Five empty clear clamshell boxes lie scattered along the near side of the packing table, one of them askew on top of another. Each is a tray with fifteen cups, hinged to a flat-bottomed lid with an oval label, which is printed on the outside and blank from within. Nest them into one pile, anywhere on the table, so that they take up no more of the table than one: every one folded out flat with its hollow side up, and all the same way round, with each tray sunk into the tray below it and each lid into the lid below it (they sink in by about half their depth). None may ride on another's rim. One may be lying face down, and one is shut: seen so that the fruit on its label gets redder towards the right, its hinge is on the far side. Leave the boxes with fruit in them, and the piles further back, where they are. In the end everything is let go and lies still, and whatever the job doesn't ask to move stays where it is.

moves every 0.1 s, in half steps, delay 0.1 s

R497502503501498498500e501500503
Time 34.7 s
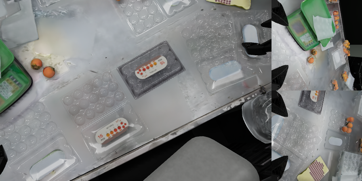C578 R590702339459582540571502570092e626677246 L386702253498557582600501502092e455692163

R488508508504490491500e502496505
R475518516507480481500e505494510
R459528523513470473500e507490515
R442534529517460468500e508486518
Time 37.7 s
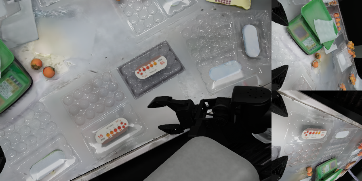C578 R510735273418557498458441569092e638656259 L382705252492562578599514499092e453689158

L483554494473524548500e469450424
L499558502474532550500e466440421
L531566510478542547500e463430422
L561572515484548543500e459420427
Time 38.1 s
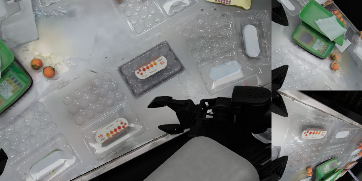C578 R510735273418557498458441569092e638656259 L379714253481569570586546477092e447679144

L598580512489554534500e457414434
L634586502496558522500e454410446
L663586487498558510500e453412461
L682580467501556498500e452416473
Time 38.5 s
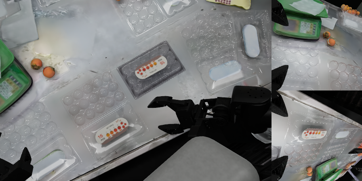C578 R510735273418557498458441569092e638656259 L400727257492567574558564449092e438663132

L691564449504552489500e454424485
L680550432503542480500e460432493
L663534425503534475500e464444499
L634520429502526477500e471456504
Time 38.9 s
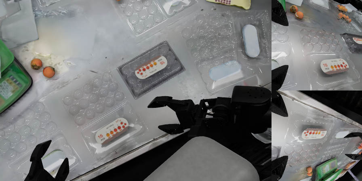C578 R510735273418557498458441569092e638656259 L436736248523561576543563436092e430648129

L598510441501518481500e477468504
L557506462500510489500e486480503
L522504483500504496500e493492502
L507502494
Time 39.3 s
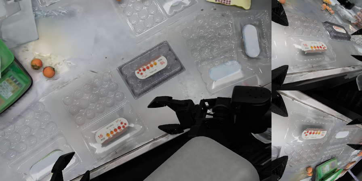C578 R510735273418557498458441569092e638656259 L453737239538557573543559432092e426643129

hold
hold
hold
R496510499500498500486 L503510499498500499483
R493522497500498500486 L506518502498498499483
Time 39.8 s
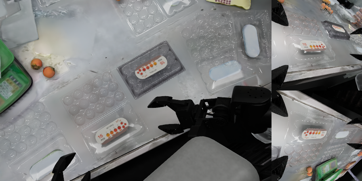C578 R510735273418557498458441569092e638657259 L454738238538557573543559432091e426643129

R491528496501498498475 L507522505500498500469
R491526496500498500481 L509522504500498500477
R490524498500498500474 L506524502500498500472
R492526499500498500482 L505522504500498500481
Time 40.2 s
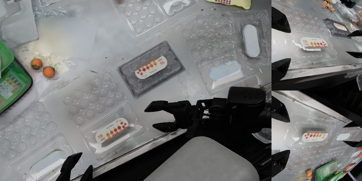C578 R508740273418557497456441568066e636661258 L455742239537557573544559432060e426645131

R491526496500498500475 L503524503500498500476
R494528498500500500483 L503522503500500500483
R496526499500500500476 L502524501500500500478
R498528499500500500483 L501524503502500501485
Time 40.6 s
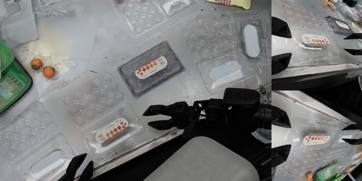C578 R507746272418557496456441568039e633665258 L456747239537557573544558432034e426649132

R498528499500500500476 L500524500500500500480
R498528499500500500483 L500524500500500500486
R498526499500500500476 L500524500500500500480
R500526500500500500483 L502524501500498500485
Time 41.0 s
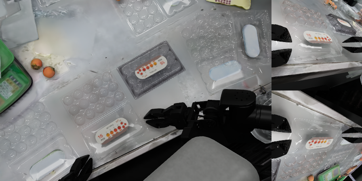C578 R507751272418557496456441568012e631667257 L456751239537557573544559432011e427652133

R493516495500500500492 L507516505500498500493
R488506493 L512504509
R482500491 L516502508
R483498489 L520500510
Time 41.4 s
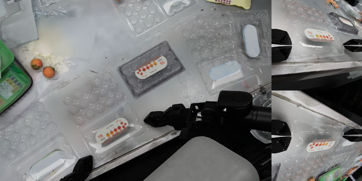C578 R506754272418557496456441568000e629670256 L456754240536557574544559433000e428655134

R483498487 L520498510
R482498487 L520498510
R484492485496498500500 L521492508500502496500
R486486482494498500500 L519488505496504494500
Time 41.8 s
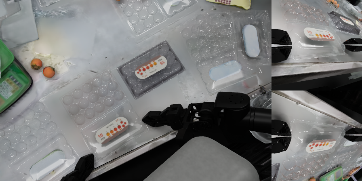C578 R505755273419558498456441568000e629671256 L457755242534558574544559433000e429656134

R487474478492498499500 L520476503495504492500
R487462478490496498500 L520464503495504492500
R484458479489496500500 L519460505497502492500
R483458483491498501500 L517458506497502492500
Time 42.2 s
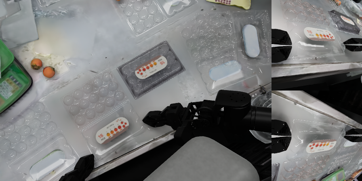C578 R505753272422562495454447571000e629670257 L458753241536561570546554429000e428654134

R484456481491498501500 L519458505497502492500
R484458481492496503500 L518462505498504493500
R484458481493496502500 L519460505498504493500
R484456481491496501500 L518458505497504492500
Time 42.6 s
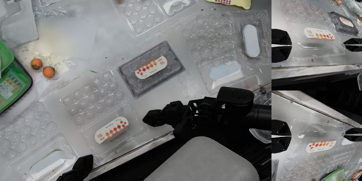C578 R505748272423564493452451573000e630668258 L458748241538563567548549427000e426650133

R484458481493498502500 L517460506498502493500
R484460481491498501500 L518460505497502492500
R486458475487496499500 L518458503495502490500
R484460479489496500500 L518460505497504492500
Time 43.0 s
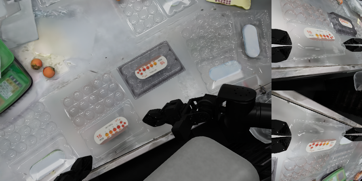C578 R505743271425566489451457576000e631666259 L458743240540566564550543425000e425646132

R484458479489496500500 L518460505495504492500
R484456479487496499500 L518458505494504489500
R484458481491498501500 L517460506497504490500
R484458481491498501500 L515460506497502492500
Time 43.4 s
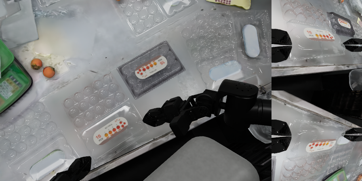C578 R505738271428568485450464579000e631665261 L458738239543568560551536422000e424643131

R483456476487496499500 L516458502493502491500
R484458481489496500500 L518460505497502492500
R482458480489496500500 L515460506497502492500
R483456478487496499500 L516458504494502489500
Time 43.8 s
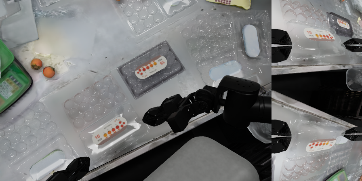C578 R505734270431570481449471581000e630665262 L458733239546570555553529420000e424641130

R481458482491496501500 L514460508495504490500
R483470483494496504500 L516472508500504494500
R484478481496496505500 L517482506
R486484480496496505500 L519484505
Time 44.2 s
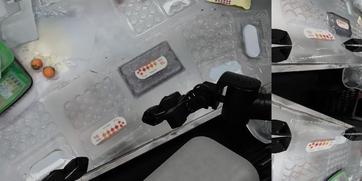C578 R504730270433571478448476582000e629665264 L457730239548570552554524419000e424640130

R486484480498496506500 L519484505
R486484480498496506500 L519486505
R486484480498496506500 L519486505
R486486480498496506500 L519486505
R486486480498496506500 L519486505
R487486478496496505500 L519486505
R487486478496498505500 L519486505
R487486478496498505500 L519486505
R487486478496496505500 L519486505
R487484478498496506500 L519486505
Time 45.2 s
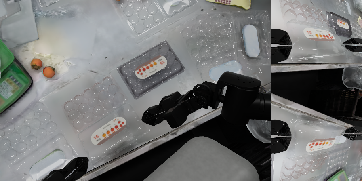C578 R504730270432570478448476582000e629665264 L457730239548570552554523419000e424640130

R487484478498496506500 L519486505
R487472478493496502500 L518474505500502494500
R485460477488496498500 L518462505495502492500
R481458482489496500500 L514460508495502492500
R481458482489496502500 L514460508495504490500
R482458480487496499500 L515458506494504489500
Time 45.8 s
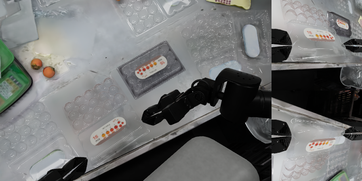C578 R504726270435572474448483584000e628665266 L457726238550572549555517418000e424639130

R481460482489496500500 L514460509497504492500
R481458482489496500500 L514460509497504492500
R484456479485496499500 L517458506494504489500
R484458481489496500500 L516460508495504492500
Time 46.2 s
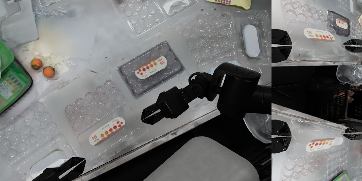C578 R503721269439572469448492585000e625667268 L456721238554572544556508418000e423639131

R483460483489496500500 L516460508495504492500
R484458479486496497500 L517458506494504489500
R486460482487494499500 L516460508495504490500
R486458482489494500500 L518460509495504490500
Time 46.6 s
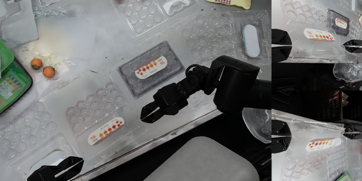C578 R503716269442573464448501585000e621668271 L456716238557573539557499418000e421639132

R487460482486496497500 L521458508492504488500
R485462484487496499500 L519462507495506492500
R485462484487496499500 L519460507495506492500
R487460482484496496500 L521456506492506488500
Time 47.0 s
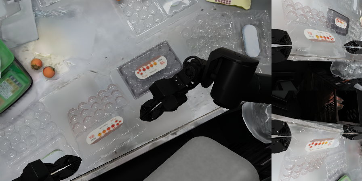C578 R503711270445572458448510585000e617668275 L455711239560572533557490418000e418638135

R485464484487494499500 L521460508494506489500
R484462485487494499500 L519462507494504489500
R486460480484494496500 L519460505490504486500
R486462482485494499500 L517462506494506489500
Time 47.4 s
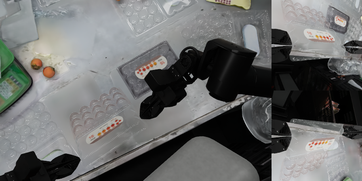C578 R502706270449571452450520584000e612668279 L455706239564571527556480420000e414637140

R484462481485494499500 L516462508494506489500
R486460482484494496500 L519458507490504486500
R486464482485494499500 L516462508492504488500
R486466480482494497500 L517464506490504488500
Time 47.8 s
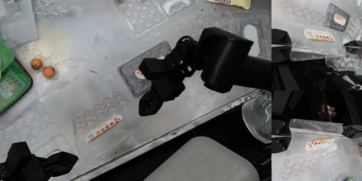C578 R502701272452570447452530583000e606666284 L455701240569570522555470422000e410635145

R487466478477494493500 L518462505487504484500
R484464479477492493500 L514462508486506482500
R484466479478492491500 L514464508484506481500
R486470480476492491500 L514466508483504483500
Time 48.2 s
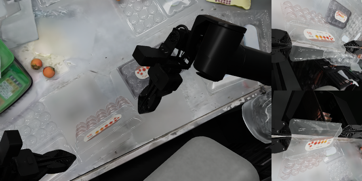C578 R501696273457566438455544578000e600664288 L454697241574566513552456427000e405631153

R486470480475492493500 L516468508483504483500
R487472478475494493500 L516468508484504481500
R485472477478494491500 L514468508482504480500
R484472479476492491500e465472525 L514468508482504480500
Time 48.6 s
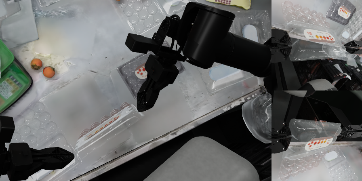C578 R500692274462559429461559571000e594661292 L454693242580559504547441434000e401626162

R484472479475492493500e467470526 L514470508484502481500
R486480482477492493500 L515476510484502481500
R486486480477492493500 L515480510482502480500
R486490480475492493500 L514484509484502481500
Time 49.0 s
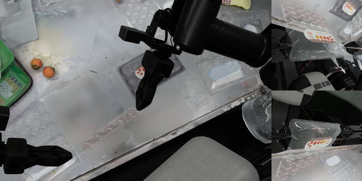C578 R500690274466551421467572561000e589656296 L453691242586551496541427445000e399621172

R486490480475492493500e466476515 L513486511484502481500
R486492480476494491500e468472518 L515488512484502481500
R487494482476494491500 L516488515484502479500
R487496482478494491500 L515488512484502479500
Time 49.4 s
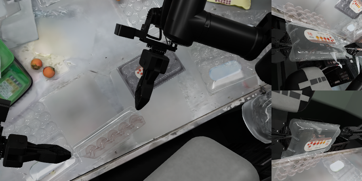C578 R499690275471541414474583548000e584652299 L453692243590542489534417456000e398618182

R488496480478494491500 L515488512486500482500
R488494480484494496500e473480509 L515486512492500486500
R488492480493494502500e484482509 L515484512500500489500
R492486482496494505500 L518478513505502491500
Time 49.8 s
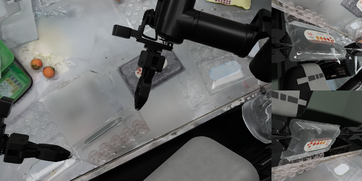C578 R499692275473533410480590539000e580650300 L453693242593535485528410466000e398618190

R490486481496494505500 L518476513505502493500
R490488481496494505500 L517476513505502493500
R490488481496494505500 L517478513505500493500
R490488481496494505500 L517478513505500491500
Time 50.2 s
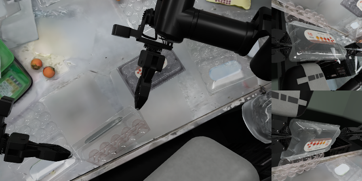C578 R499692275474533409480590539000e580649300 L453693243593534485528410466000e398618190

R490488481496494505500 L517478513505500491500
R489486479496496505500 L517478513505500493500
R489486479496496505500 L517478513505500493500
R491486479496494505500 L517476513505500493500
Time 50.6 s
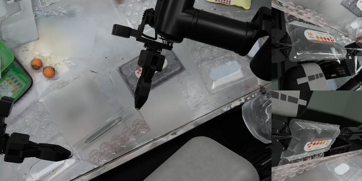C578 R499692275473534410480590539000e580649300 L453694243593534485528410466000e398618190

R491486479496494505500 L517476513505500493500
R491486479496494505500 L517476513505500491500
R491486479496494505500 L517478513505500491500
R491486479496494505500 L517478513505500491500
R491486479496494505500 L517476513505500493500
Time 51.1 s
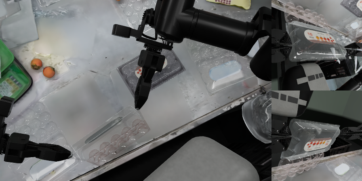C578 R499692275474533410480590539000e580649300 L453694243593534485528410466000e398618190

R491486479496494505500 L517476513505500493500
R491486479496494505500 L517476513505502493500
R491486479496494505500 L517478513505502491500
R491488479496494505500 L517478513505502491500
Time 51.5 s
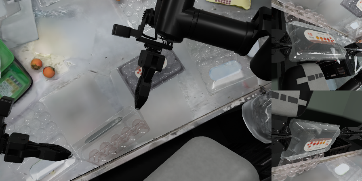C578 R499692275474533410480590539000e580649300 L453693243593534485527410466000e398618190

R489488479496494505500 L517478513507500494500
R483494487496494505500 L512484520507500494500
R478500496496494505500 L506492528505500493500
R481502495496494505500 L506492528505502493500
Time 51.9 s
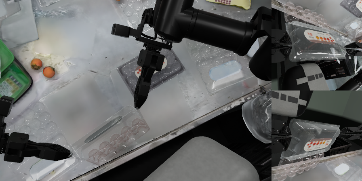C578 R498693276474533409480590539000e579649300 L452694244593534485527410466000e398618191

R480502497500496506500 L504492529507502494500
R477502500502496507500e476480506 L502496533510500497500
R478500496500494506500e476478508 L504494529507500498500
R478502496502494505500 L503496531509502499500
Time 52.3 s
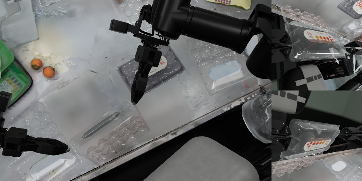C578 R496695280473534410478589540000e576647301 L450695247593534486527411464000e398619195

R475504499503494508500 L501500532513502501500
R476502495503494508500 L502498529511502500500
R477502493506494511500 L502498529516502504500
R475506497513494516500 L501502530521502506500
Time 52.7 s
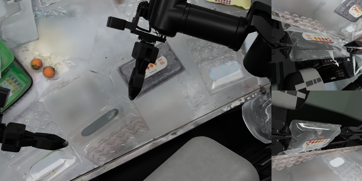C578 R494697283472538412476586544000e574645302 L448698251592537487529413460000e399619197

R479502492510494512500e497490503 L503498525518500505500
R483504487506494511500e499492502 L507498520516502504500
R482512491511494511500 L506506524519502505500
R485512490509496510500 L507502520516502502500
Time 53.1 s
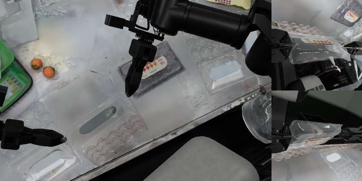C578 R491700286470544415470580552000e575644302 L446701254589545491535420452000e398619196

R485512488508496512500 L509504516514502503500
R485516490510496512500 L506512517517502506500
R487512489507494509500 L507508515516502504500
R491516495508496507500 L501516509511500504500
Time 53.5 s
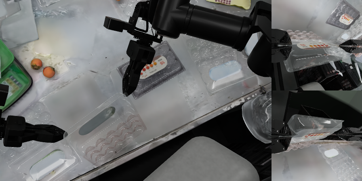C578 R489703286468549419464573558000e576645302 L446703258587549495538427443000e398620194

R494526504512500509500 L496524505512500507500
R497522501508500507500 L499520504509500505500
R497520501509500505500 L499518504509500505500
R495522502510498506500 L498522506510500506500
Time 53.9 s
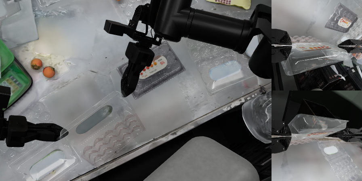C578 R488707287466553422460567563000e578647301 L445708259585553499541433438000e398621193

R497522501508498507500 L499520504511500504500
R499522497507500505500 L500520500507500503500
R499520497505500504500 L500518500506500502500
R497516497505498504500 L500518500505500504500
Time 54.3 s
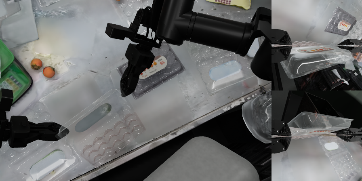C578 R487712288464556426457561567000e580649300 L445712260583556503544439434000e398622192

R499516497 L500516500505500504500
R501516498503500503500 L503514499
R501516498 L501514496504500501500
R501514496504500501500 L499514497
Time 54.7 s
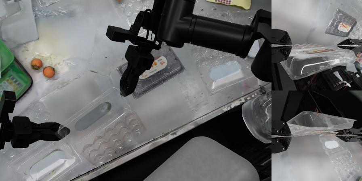C578 R487715288463558427456558568000e580650300 L445715261581558505545442432000e398623191

R499512497 L501512498504500501500
R500510496501498503500 L500512500
R501510496501500503500 L501510498502500501500
R501510496 L498508499
